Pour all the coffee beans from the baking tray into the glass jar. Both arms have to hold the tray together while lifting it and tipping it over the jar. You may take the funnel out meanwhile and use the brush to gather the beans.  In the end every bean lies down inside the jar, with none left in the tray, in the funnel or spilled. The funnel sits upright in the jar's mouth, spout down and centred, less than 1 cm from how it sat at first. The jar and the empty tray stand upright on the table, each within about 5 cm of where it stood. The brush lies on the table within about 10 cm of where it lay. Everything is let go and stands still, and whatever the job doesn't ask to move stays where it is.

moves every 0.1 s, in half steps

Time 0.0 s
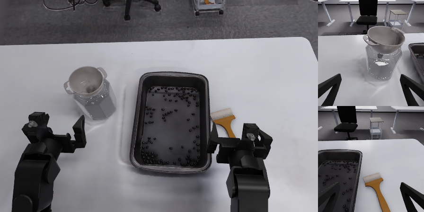C562 R543640308507534594600500493099e547653191 L428641317506535594600500494099e410654202

L498500500499500490460
L492504497496500480460
L484502497496500472460
L482500499495500466469
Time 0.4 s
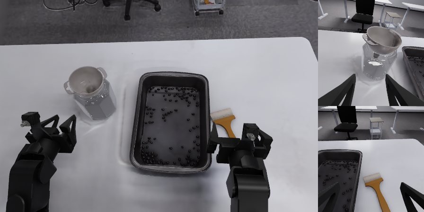C562 R543640308507534594600500493099e547653191 L429641317514535593598484491044e410654201

L480500502495498466485
L480498506495498466500
L481500510495498464500
L479502510495498462500
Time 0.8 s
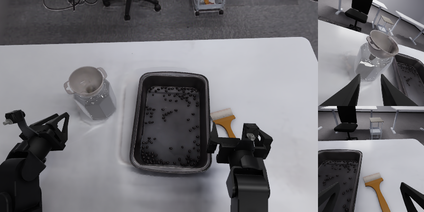C562 R543640308507534594600500493099e547653191 L427639318524532591591459490034e411654202

L479504510493498462500
L479504512493498464500
L479504514495498464500
L477504514493498462500
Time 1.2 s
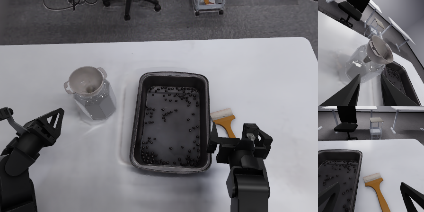C562 R543640308507534594600500493099e547653191 L424637320534527590577437490034e413654205

L477508514491500463500
L479504516493498462500
L479506516493498462500
L483506513493500462500
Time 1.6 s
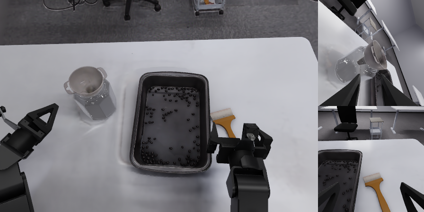C562 R543640308507534594600500493099e547653191 L422636322542520588557418491034e415654208

L483508513493498462500
L483506513493498462500
L489508513493500460500e505500512
L487508513493500460500e501500512
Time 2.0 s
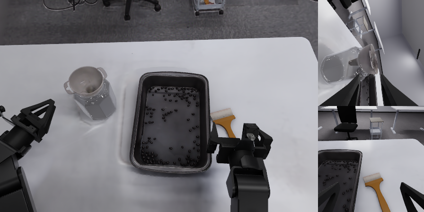C562 R543640308507534594600500493099e547653191 L421635325548510587532406493034e418654212

L487514511491500467500
L487510513493498466500
L500508520496498472500
L510512523494500478500
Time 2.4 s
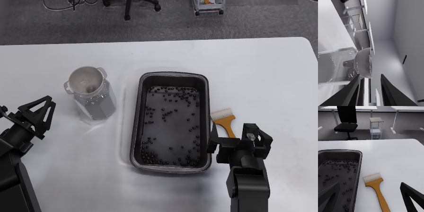C562 R543640308507534594600500493099e547653191 L420635328550503587514401496034e420654215

L518512527495500486500e499498518
L516510529498498494500e491496517
L517514517
L509510517
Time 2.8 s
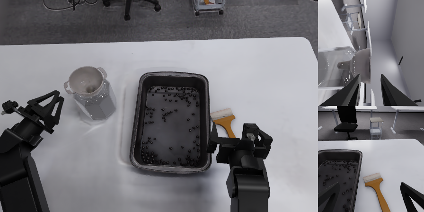C562 R543640308507534594600500493099e547653191 L424636332550501587509400497034e421654218

L508508519
L512508521
L507510513e482498505
L505512508e480498502
